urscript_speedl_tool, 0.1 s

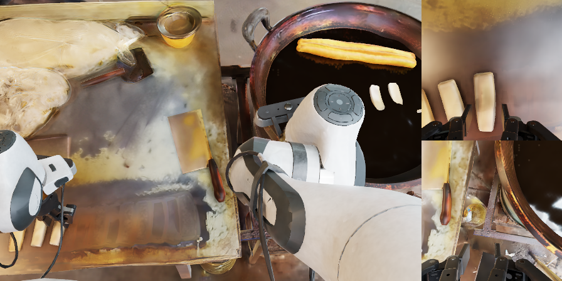R 157 775 339, -4 99 17, 97 0 25, 38. L -384 939 266, -1 99 -13, 99 0 -13, 44. Camera 970, 0 88 47, 100 0 0

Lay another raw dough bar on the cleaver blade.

speedl(in_tool([-0.011, 0.004, -0.009, -0.02, 0.03, 0.00]), a=5) # right
rq_move(148) # right
speedl(in_tool([0.004, -0.001, 0.019, 0.00, 0.00, 0.00]), a=5) # left
rq_move(132) # left
